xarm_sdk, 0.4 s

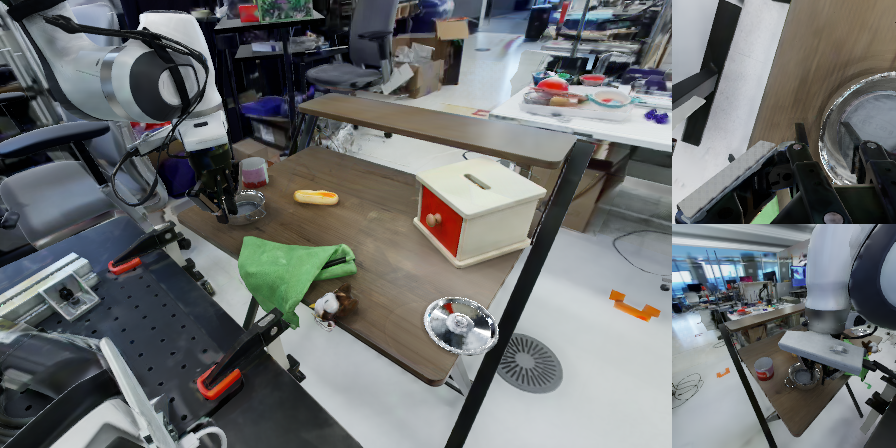R 473 230 32, 0 0 -100, 90 43 0, 29. Camera 256 -353 408, 53 61 -59, 73 -68 -6
arm.set_servo_cartesian([472.9, 230.3, 31.7, -179.8, 0.2, 115.6])
arm.set_gripper_position(276)

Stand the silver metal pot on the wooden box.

arm.set_servo_cartesian([473.3, 230.4, 31.9, -179.9, 0.2, 115.5])
arm.set_gripper_position(3)
